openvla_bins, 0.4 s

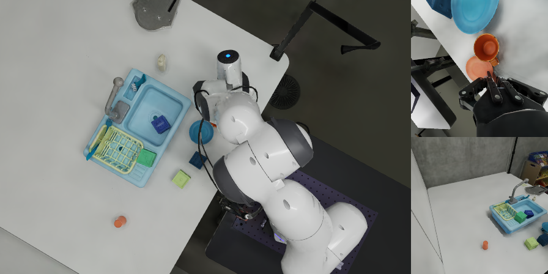R 112 -103 1301, 12 44 89, -27 -85 45, 13. Camera 1319, 1 -4 -100

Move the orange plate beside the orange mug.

128 128 128 130 127 129 1
